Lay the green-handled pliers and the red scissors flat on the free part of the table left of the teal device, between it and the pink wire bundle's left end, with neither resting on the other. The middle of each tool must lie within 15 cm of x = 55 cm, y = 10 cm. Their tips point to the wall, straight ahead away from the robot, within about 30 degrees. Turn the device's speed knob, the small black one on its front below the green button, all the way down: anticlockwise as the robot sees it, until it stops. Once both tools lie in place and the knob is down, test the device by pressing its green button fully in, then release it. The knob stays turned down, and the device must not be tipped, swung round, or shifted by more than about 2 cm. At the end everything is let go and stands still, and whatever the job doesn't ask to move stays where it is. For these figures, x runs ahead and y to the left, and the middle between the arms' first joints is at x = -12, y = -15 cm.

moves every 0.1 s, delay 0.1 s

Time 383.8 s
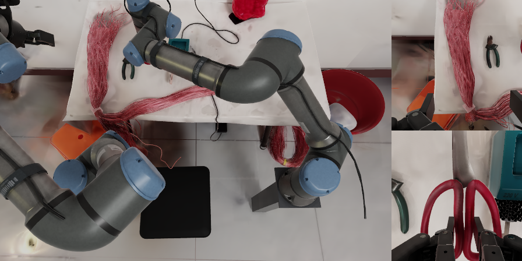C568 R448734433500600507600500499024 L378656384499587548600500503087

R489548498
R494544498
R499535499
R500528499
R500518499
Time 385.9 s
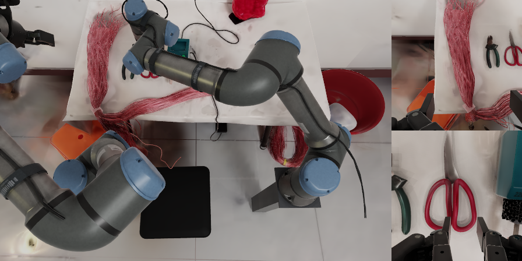C568 R449733431499599515600501500033 L378656384499587548600500503087

R558497491521504505495
R556502491521504504495
R552510491518504504495
R548512492516503503500
R536512496509502502500
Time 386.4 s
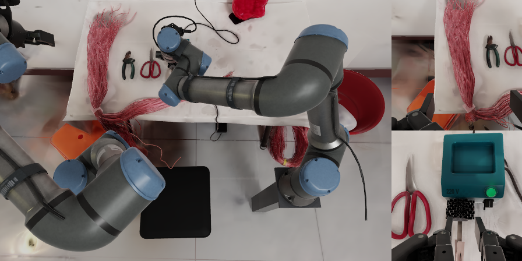C568 R474733427494589545600509496028 L378656384499587548600500503087

R525510498504501501500
R511506501
R506503501
hold
hold
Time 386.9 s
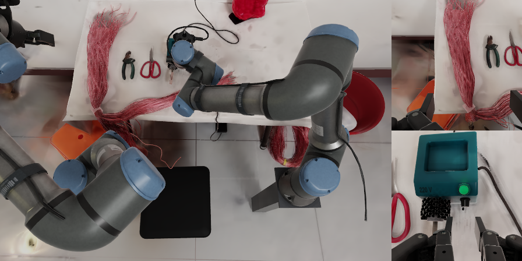C568 R482736426493586550599511495028 L378656384499587548600500503087

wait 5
R500503501498498506500
R501506502497497513500
R501510504494496522500
R501511504493496527500
R501513505492495530500
R502514504492494530500
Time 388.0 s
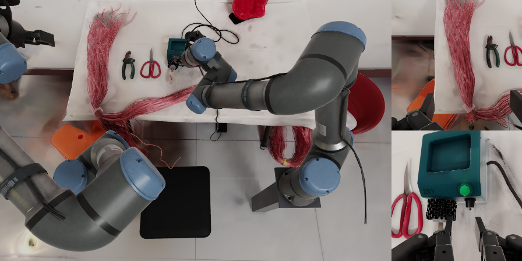C568 R482739428466583543592539498028 L378656384499587548600500503087

R502514505492494530500
R502514505491494530500
R501515506492495528500
R499515507492495526500
R495513508495497517500
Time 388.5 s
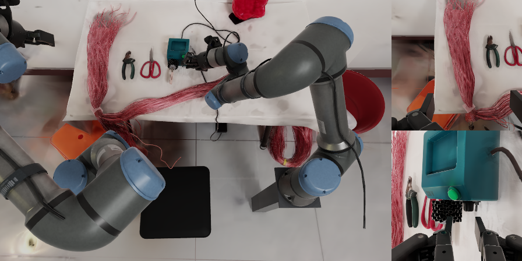C568 R483744430427562529564577499028 L378656384499587548600500503087

R493511509497499509500
R493508507
R494507506
R496504503
R498503502
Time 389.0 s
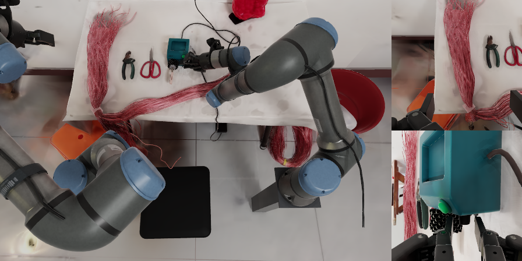C568 R480748433419553526555584497028 L378656384499587548600500503087

hold
hold
hold
hold
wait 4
R500500499500500501472
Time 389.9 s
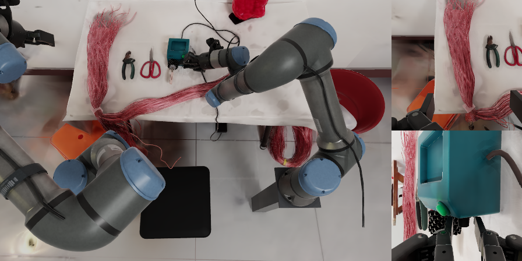C568 R480749434420553526555584497028 L378656384499587548600500503087

R500500499500500501472
R500499500500500501474
R500499500500500499484
R501499500499500495484
R501499500500500490484
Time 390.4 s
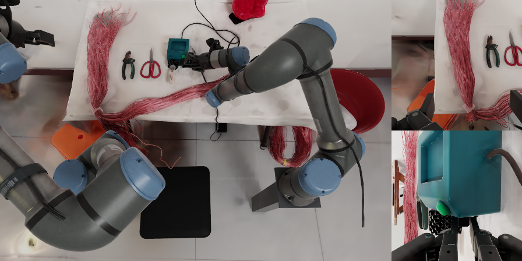C568 R480748433420554526555584497016 L378656384499587548600500503087

R501499500499500483490
R501498500499500477490
R501498500499500474490
R501498500500499473490
R500497500500499473490
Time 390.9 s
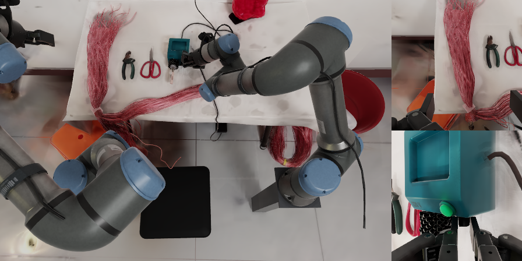C568 R481749433441577524578562495016 L378656384499587548600500503087

R500497500499500473490
R500497500499500473490
R500497500499500474490
R500498500499499477490
R499499500500500482490
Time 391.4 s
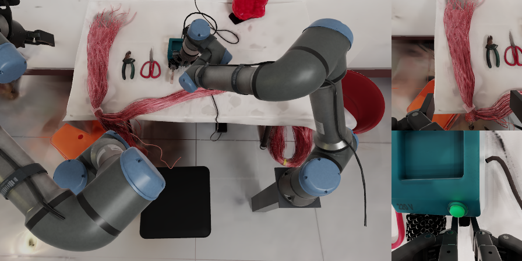C568 R482749433483596521598519494016 L378656384499587548600500503087

R499500500500500490490
R498499500500500496490
R498499500
R498499501
R498500501
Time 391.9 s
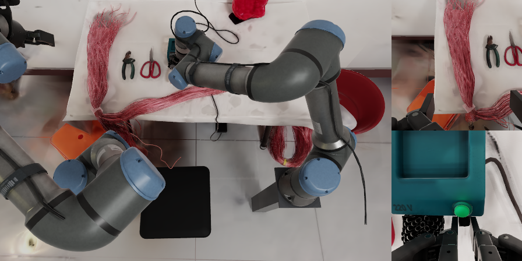C568 R482749433492598521599509494016 L378656384499587548600500503087

R498500501
hold
hold
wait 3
R500500500501500500514
R501500501501499500507
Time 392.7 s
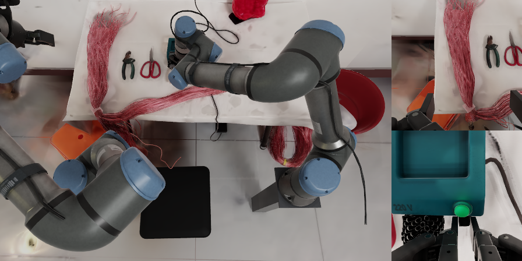C568 R482749434491597521599510494016 L378656384499587548600500503087

R501500501501499506507
R501500500500499513500
R500499500501500526500
R499498500501500535500
R498498500502500542506
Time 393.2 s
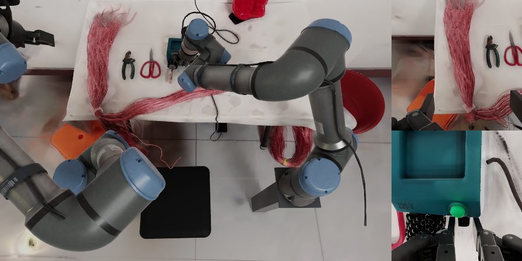C568 R481749434470593522595531496023 L378656384499587548600500503087

R498499500501500543506
R499502499501500539506
R500502500501500534500
R500503500500501521500
R501503500500501511500
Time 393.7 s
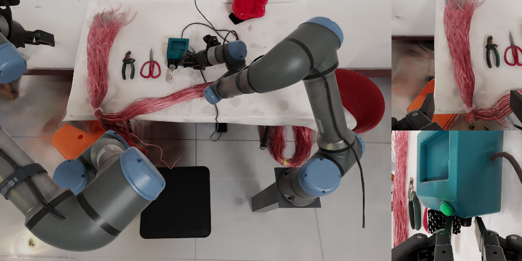C568 R480748434422558525559581498029 L378656384499587548600500503087

R500501500500500503471
R501501500500500502471
R501500500499500500473
R501500500499500499484
R501500500499500494484
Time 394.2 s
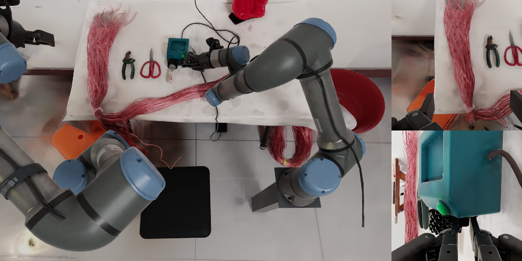C568 R480748434419553524554584497016 L378656384499587548600500503087

R501499500500500491484
R502499500500501483490
R502498500500500478490
R502498499499500473490
R501498500499500473490
